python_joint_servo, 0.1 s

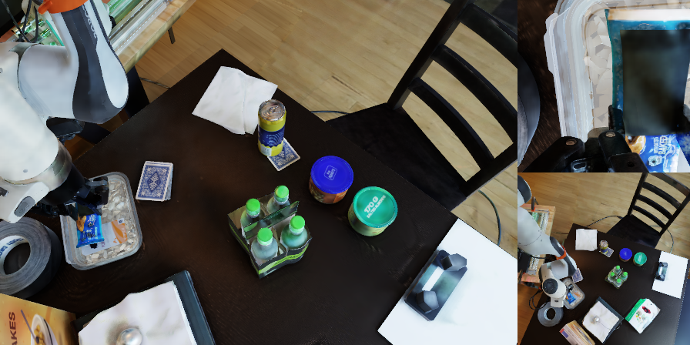R joints -18 24 -25 -139 27 159 -22, 326 -359 96, 0 -2 -100, 69 72 -1, 37. Camera 743 -429 774, -23 40 -89, 87 50 0
arm.servo_j([-0.318, 0.411, -0.439, -2.421, 0.467, 2.781, -0.380])
arm.gripper.move(0.037)

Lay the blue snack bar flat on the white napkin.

arm.servo_j([-0.247, 0.316, -0.520, -2.460, 0.376, 2.712, -0.302])
arm.gripper.move(0.036)
